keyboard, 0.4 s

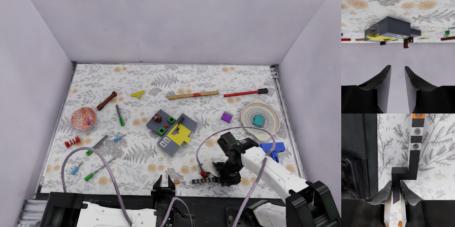R 222 864 127, -25 92 -31, -9 30 95, 12. L -24 778 124, 1 76 65, -100 0 1, 23. Camera 909, 0 89 46, 100 0 0

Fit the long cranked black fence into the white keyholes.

R> a14 r13 w20 i1 q3 x12
